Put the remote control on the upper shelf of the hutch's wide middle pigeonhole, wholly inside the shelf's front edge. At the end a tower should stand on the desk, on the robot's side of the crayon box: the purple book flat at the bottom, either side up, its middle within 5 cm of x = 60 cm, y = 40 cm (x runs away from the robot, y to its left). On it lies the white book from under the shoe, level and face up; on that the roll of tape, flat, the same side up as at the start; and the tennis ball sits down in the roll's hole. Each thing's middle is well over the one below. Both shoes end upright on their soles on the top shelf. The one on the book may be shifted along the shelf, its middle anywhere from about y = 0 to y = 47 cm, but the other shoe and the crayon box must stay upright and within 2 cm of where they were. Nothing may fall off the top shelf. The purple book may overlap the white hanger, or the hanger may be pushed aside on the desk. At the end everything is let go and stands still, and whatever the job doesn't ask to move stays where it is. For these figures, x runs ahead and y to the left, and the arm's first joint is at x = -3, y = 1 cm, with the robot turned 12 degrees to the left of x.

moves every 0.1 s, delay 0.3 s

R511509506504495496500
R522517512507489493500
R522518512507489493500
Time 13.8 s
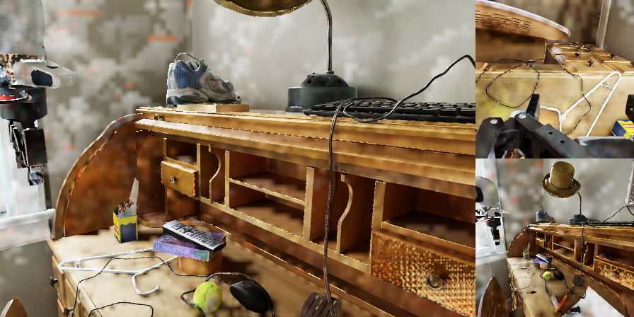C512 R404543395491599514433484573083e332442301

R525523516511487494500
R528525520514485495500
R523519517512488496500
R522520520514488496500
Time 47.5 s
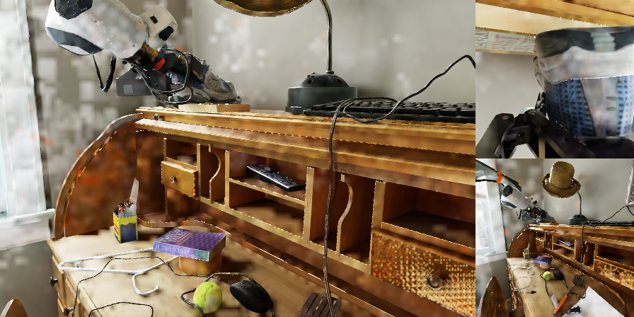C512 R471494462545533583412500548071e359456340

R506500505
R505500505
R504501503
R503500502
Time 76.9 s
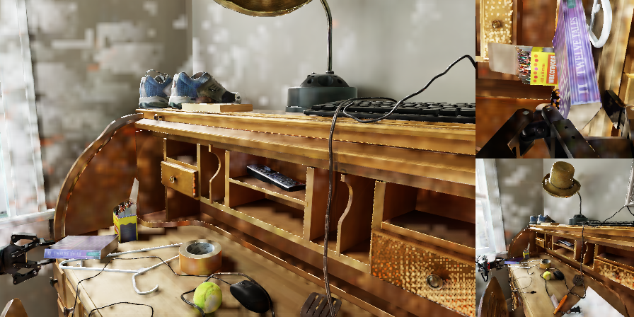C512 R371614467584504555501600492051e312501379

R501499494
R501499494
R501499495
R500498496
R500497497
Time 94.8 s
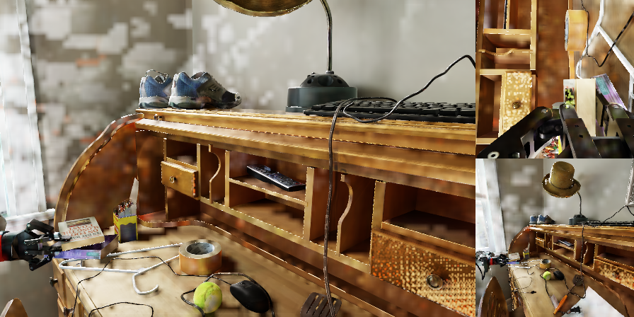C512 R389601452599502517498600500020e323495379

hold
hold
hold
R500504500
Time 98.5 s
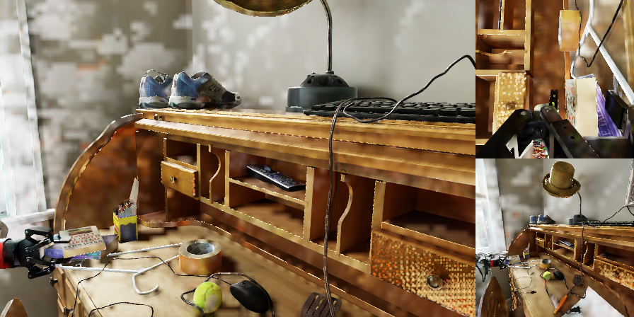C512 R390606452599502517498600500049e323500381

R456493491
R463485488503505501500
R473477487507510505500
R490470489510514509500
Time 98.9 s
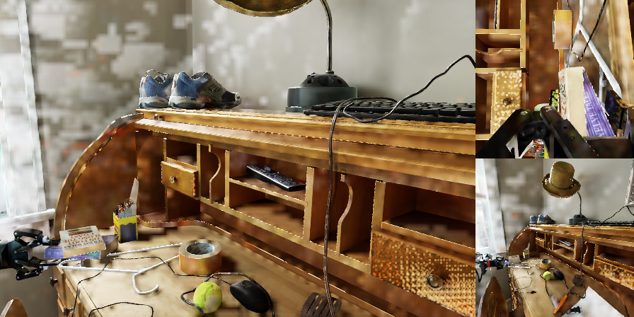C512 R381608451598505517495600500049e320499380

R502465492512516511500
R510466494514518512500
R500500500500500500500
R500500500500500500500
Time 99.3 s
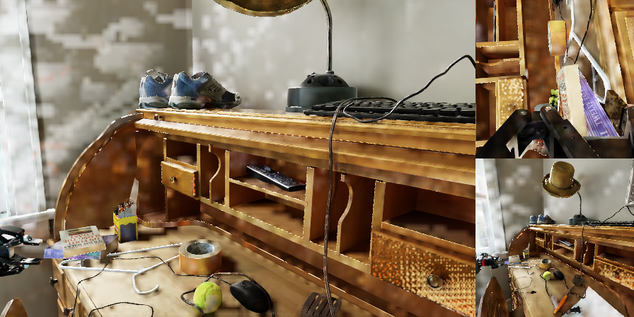C512 R372606448599509511490599505049e317496379

R493506505498498499500
R493504506
R495503506e496506502
R498502506
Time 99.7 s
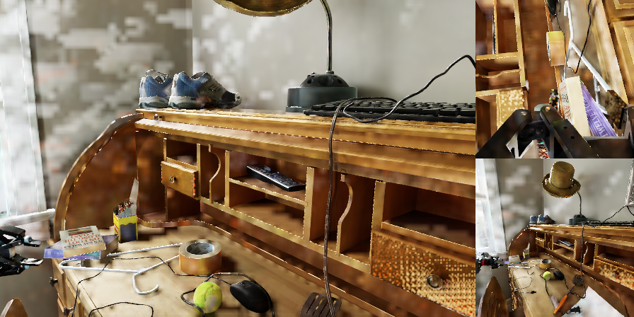C512 R374605446599511506488599509049e319495379

R499501506
R499501506
R507496495500496500519
R515491484501494503519
R525488478506493509517
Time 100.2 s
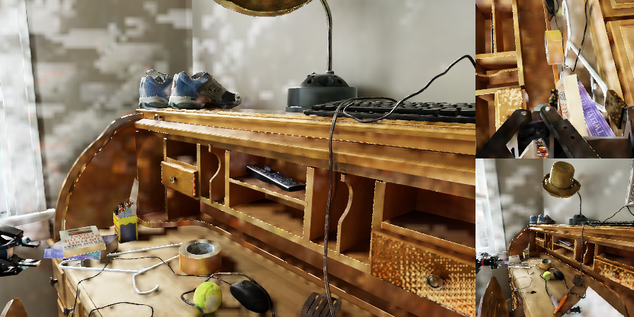C512 R373606446599512507488599508049e319495379

R532485472511493516507
R536482470514495521500
R537479468515496524500
R538479467515498526500
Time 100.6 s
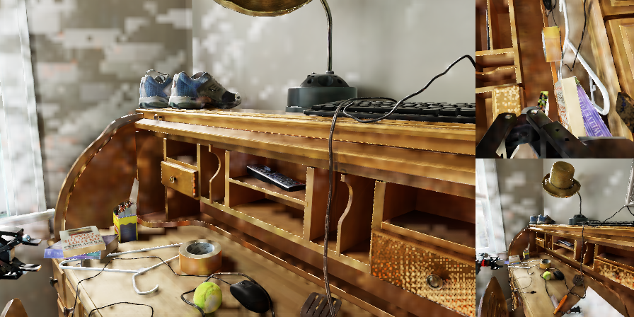C512 R376607445598515511484598510068e320491377

R537480466515500526500
R539481468514504525500
R540482471513507524500
R542483478513511522500
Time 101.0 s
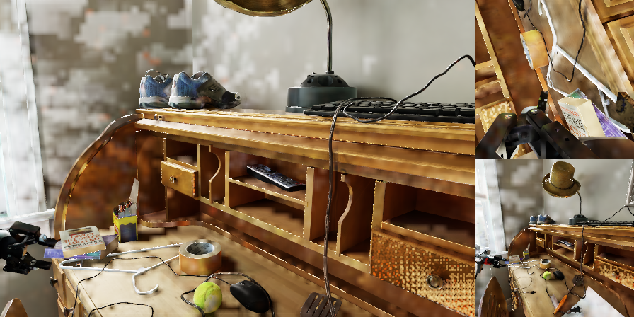C512 R385605441593531518466592521068e329478371

R543485484512514520500
R531489488509511514500
R531491492508514513500
R532493497508516512500
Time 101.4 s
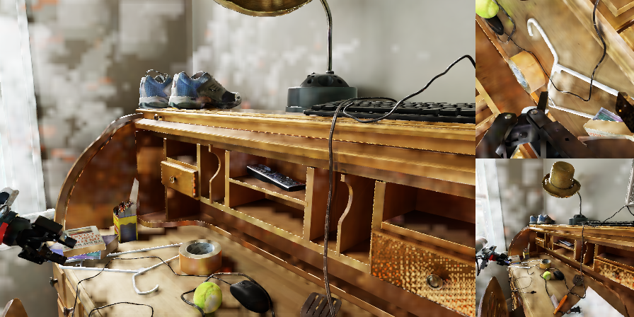C512 R401600436584552517446576536068e341467361

R527495500506514510500
R533494503506515510500
R538496503506516510500
R533499503504514509500
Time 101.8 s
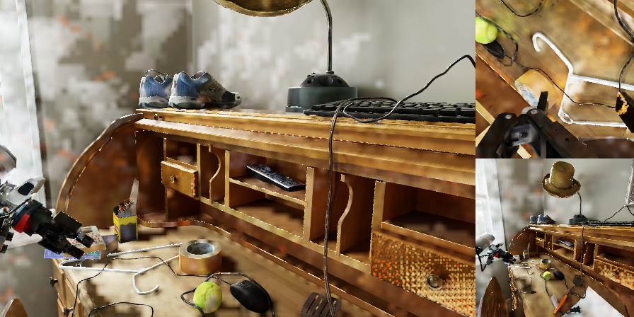C512 R411598434579561510443564551068e347464357

R537500505505515509500
R540502506506516510500
R533503505505513508500
R537503507506514509500
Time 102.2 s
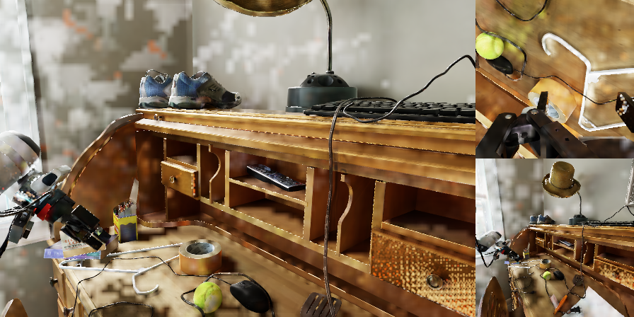C512 R421594435574567503447556564068e351465356

R539503508508515509500
R532503508507513508500
R536502510509513508500
R538503511510514508500
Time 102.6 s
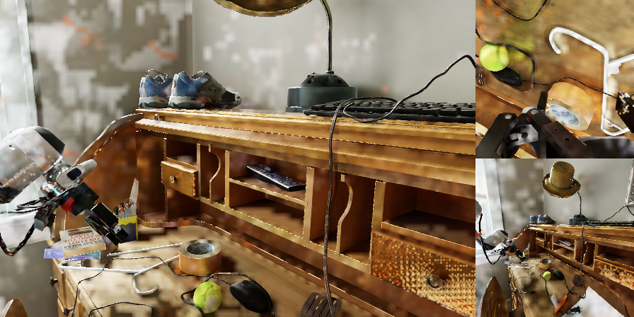C512 R432593437569573496454547575068e356467357

R531504510509512507500
R535503512511512507500
R538503513513513508500
R531504512511511507500
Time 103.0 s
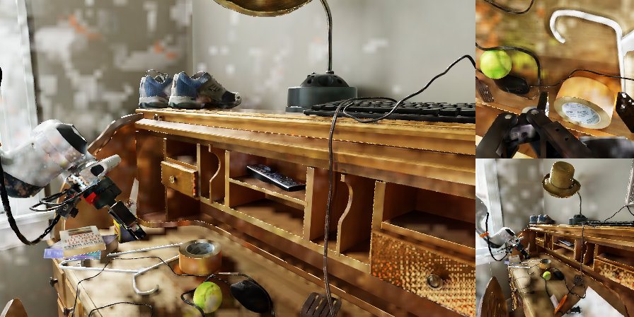C512 R443592439563577494464537586068e362470357

R534503512511511507500
R532504513511510507500
R530504514512510507500
R522504511509506505500
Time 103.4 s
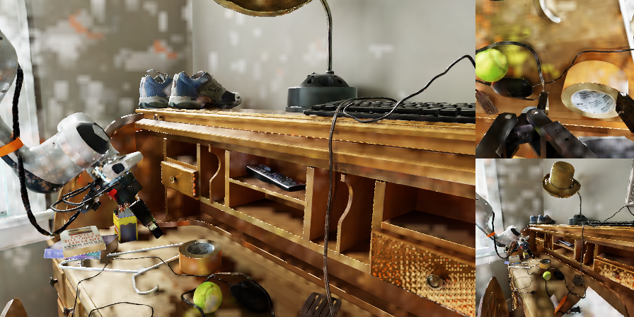C512 R454591441558582495474524593068e368474357

R519505509507505504500
R515505508506505504500
R514504508505505505500
R513504508505504504500
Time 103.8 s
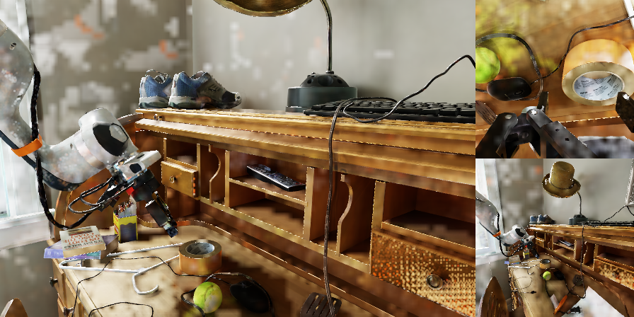C512 R462590444554584499481513597068e372478357

R512504506504504504500
R511504505504503504500
R510504505503503504500
R509504504503503504500
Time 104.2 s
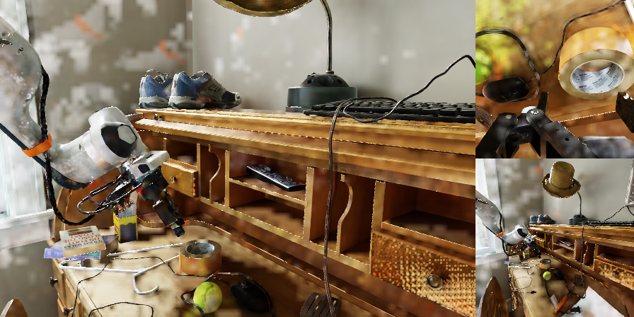C512 R466590446552586501487507599068e375480357

R508504504503502503500
R505505502501501503500
R502505501
R500505501
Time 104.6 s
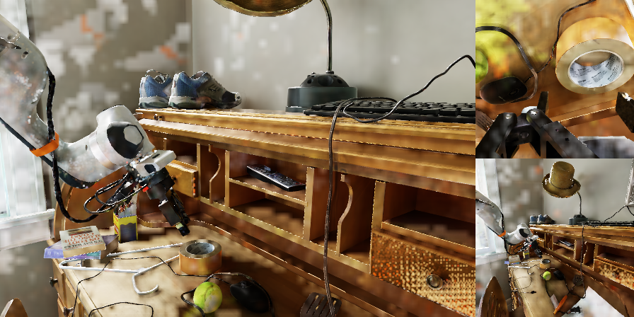C512 R470589447550587503490502599068e377482357

R499505501
R499504500
R499504499
R500504499
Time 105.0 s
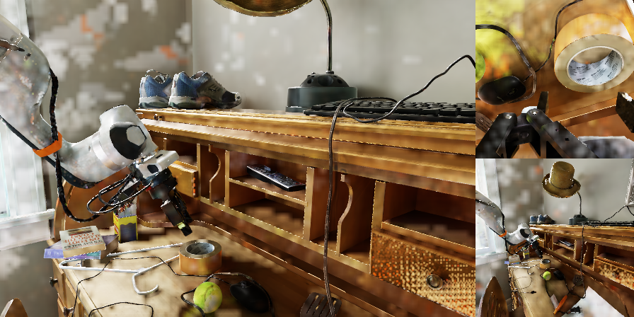C512 R471590448550587503491501600068e378483357

R500503498
R500502499
hold
hold
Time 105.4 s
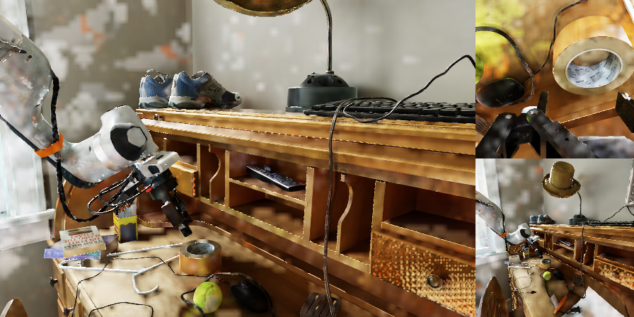C512 R470590448548588504490501600068e379484357

hold
hold
hold
hold
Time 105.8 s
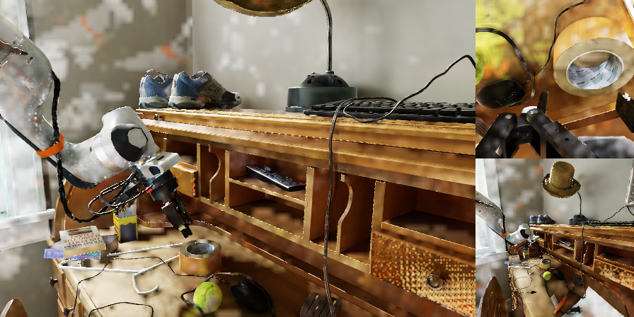C512 R470591448548588503490501600068e379484357

R504508492501502500500
R509517484501503501500
R512525485501503501500
R513530488502502500500
R512531496
R512530503503500499500
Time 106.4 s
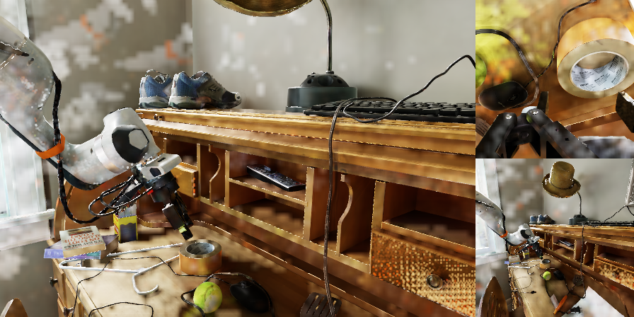C512 R471592447547588502491502600068e379485357

R512527506503500498500
R513524507503500498500
R513520507504500498500
R511513507504500497500
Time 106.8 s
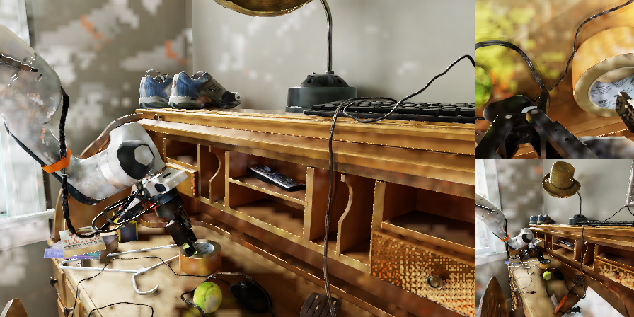C512 R474601442546589500493503600068e382489357

R510510506504500497500
R509508506503500497500
R508508505503500498500
R508508505503500498500
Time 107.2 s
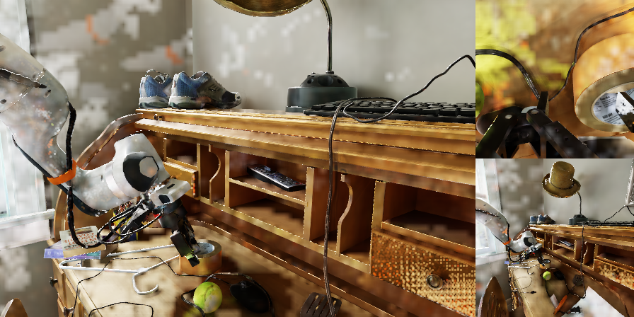C512 R476608443545589500493503600068e384495359

R508509505503500498500
R508509504503500498500
R507507504503500498500
R506504504503500498500
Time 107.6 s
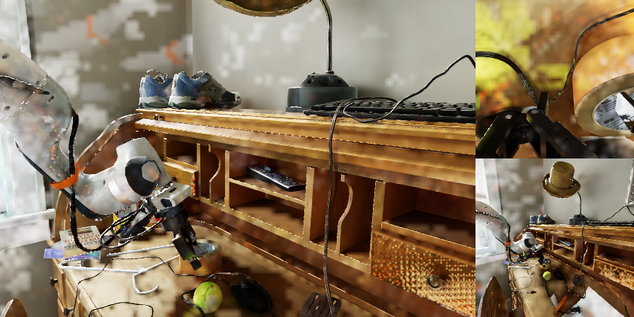C512 R477610443545589501493503600068e385497359

R505502504503500498500
R505500504503500498500
R504500504503500498500
R504500504503500498500
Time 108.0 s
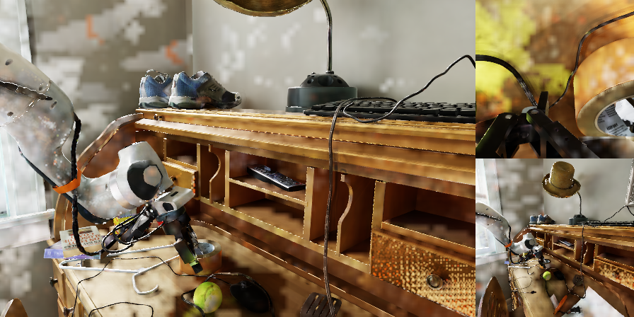C512 R478612443545589500494503600068e386499360

R503500503503500498500
R502501502
hold
hold
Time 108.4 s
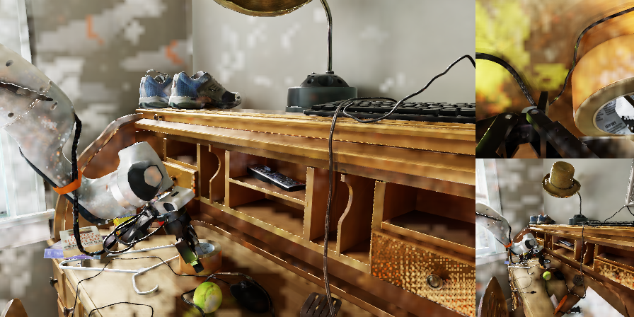C512 R478612444546589502493501600068e386499360

hold
hold
hold
hold
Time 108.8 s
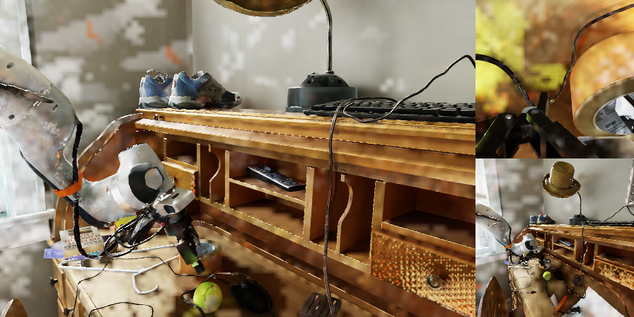C512 R479613444547588503494499600068e386500360

R500499498
R500499498
hold
hold
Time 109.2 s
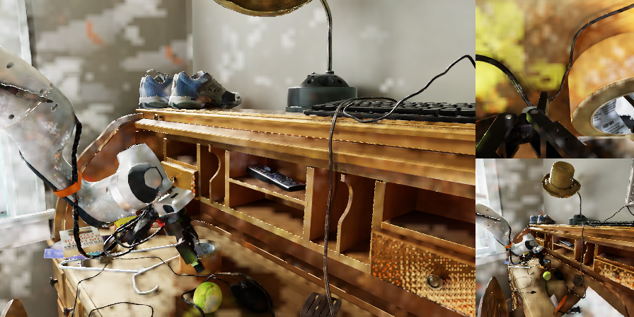C512 R479613444547588503494500600068e386500360

hold
R499499499499500500460
R499499499499500500460
R499499499499500500460
R499499499500500500460
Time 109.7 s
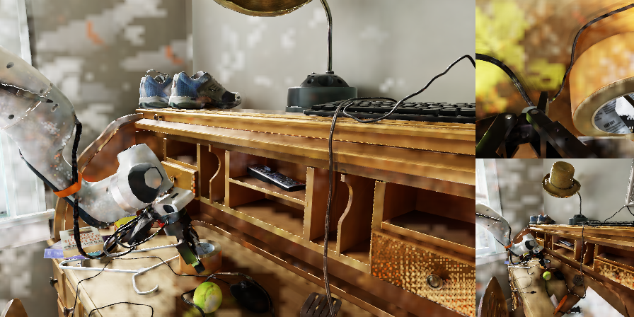C512 R479613444547588503494500600067e386500360

R499499499500500500460
R499499499500500500464
R499499499500500500474
R499499499500500500475
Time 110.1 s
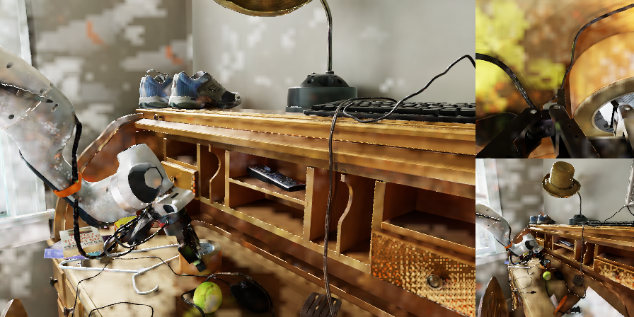C512 R479613444547588503493500600031e386500360

R499499499500500500475
R499499499500500500475
hold
hold
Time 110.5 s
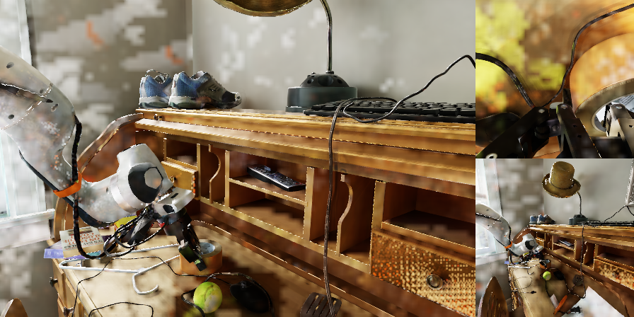C512 R479613444548588503493500600024e386500360

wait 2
R497481499
R494463498499499501490
R480450501496493501490
R466443504493487503490
R450446505490481504490
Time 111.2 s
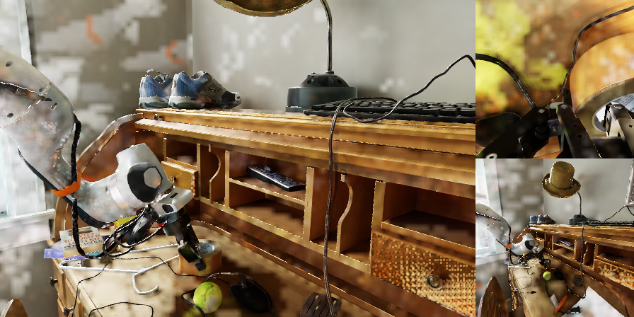C512 R478612444548588503493500600024e385498360

R441450505489477505490
R442460504490478504490
R446469503491480503490
R452475502492482503490
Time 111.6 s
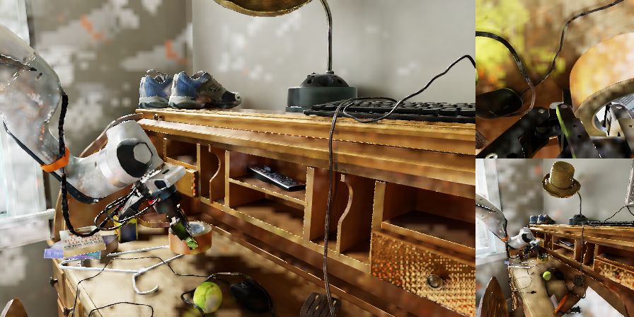C512 R470597447546588505482504598024e381487357

R455480504493483502490
R456482507494483502490
R456483509495484501490
R456484511496484501490
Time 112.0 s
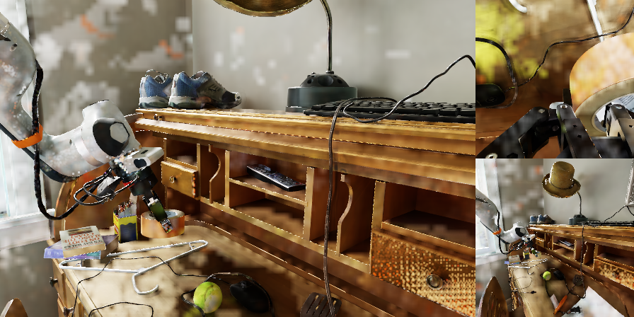C512 R454589450543590508464509593024e375476353

R456484512497484501490
R457484513498484500490
R457486515499483500490e484486496
R457488517501482500490
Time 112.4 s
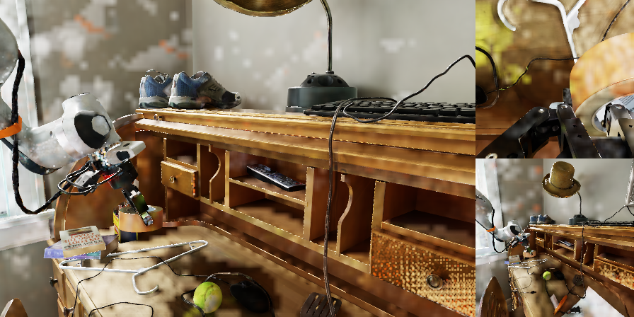C512 R440586453540591510451512587024e371471352

R457490518502482500490
R458495519504481500490
R458498520505480500490
R465499518505482500490
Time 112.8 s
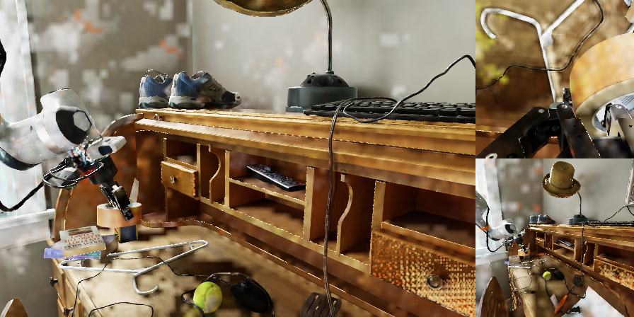C512 R425584456538591515439512578024e367467351

R465503519507481500490
R465504521508480501490
R473503519508483501490
R478508518507485501490
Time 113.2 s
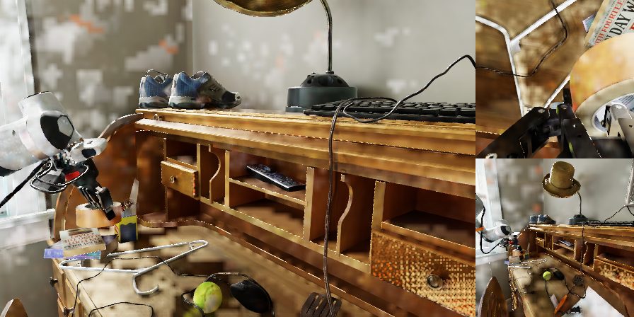C512 R412586461534591524427509568024e364465350

R484511518506487501490
R488514518505488501490
R494512518504491501490
R500512517504494500490
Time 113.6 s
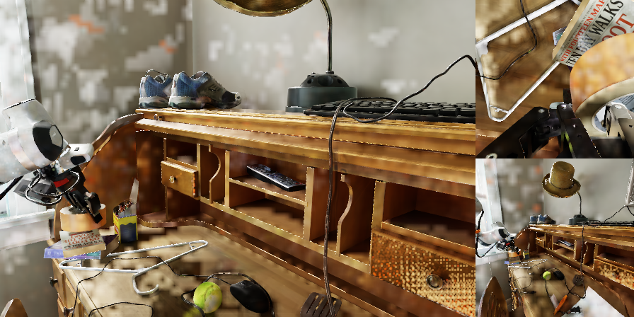C512 R402589463528590535418504557024e364465351

R505511516503496500490
R507510516503497499490
R507509517503498499490
R507508518503498499490
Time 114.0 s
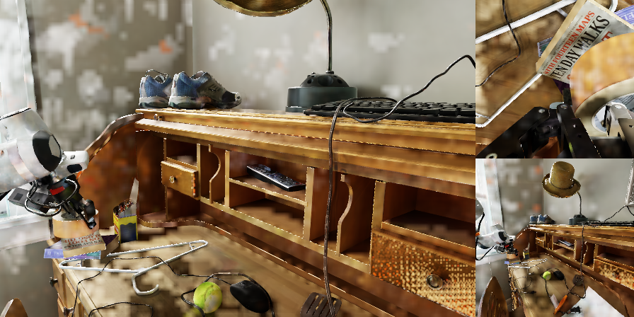C512 R397593463524589538414501551024e365467352

R507507519503499499490
R508507520504499500490
R508505521504499500490
R509503521504499499490
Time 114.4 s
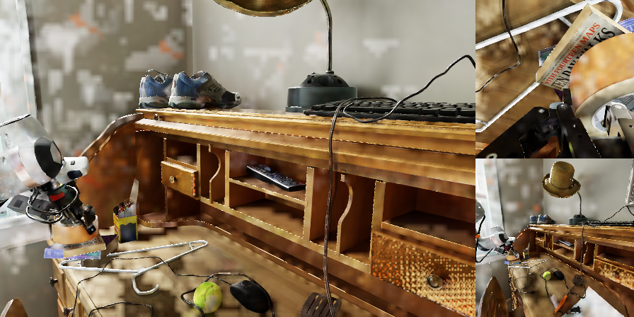C512 R397597462523590538413502550024e365469354

R509500521504500499490e502512511
R509500521503500499490
R508500521503500499490
R508500520
